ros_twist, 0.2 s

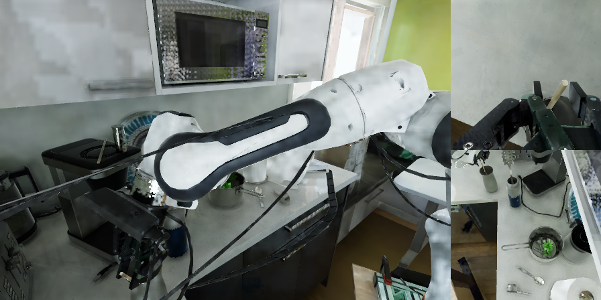R 648 322 186, 13 41 -90, 99 -8 11, 35. Camera 331 525 586, 41 -84 -36, -90 -43 -1

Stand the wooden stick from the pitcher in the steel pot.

twist: {linear: {x: 0.000, y: 0.000, z: -0.002}, angular: {x: 0.00, y: 0.00, z: 0.00}}
gripper: {position: 0.036}
